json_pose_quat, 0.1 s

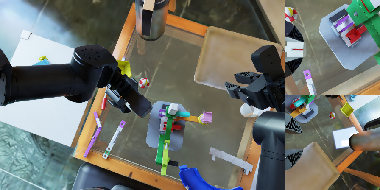R 438 -163 245, 23 47 -85, 83 -56 -9, 30. L 316 103 66, -12 -25 -96, -88 47 -1, 30. Camera 172 16 1086, 18 6 -98, 31 -95 0
{"right": {"position": [0.438, -0.163, 0.245], "rotation": [0.165, -0.855, -0.440, -0.217], "gripper": 0.030}, "left": {"position": [0.316, 0.103, 0.066], "rotation": [0.115, 0.511, -0.849, 0.076], "gripper": 0.030}}

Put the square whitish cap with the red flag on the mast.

{"right": {"gripper": 0.031}, "left": {"position": [0.337, 0.081, 0.083], "rotation": [0.116, 0.539, -0.827, 0.111], "gripper": 0.000}}
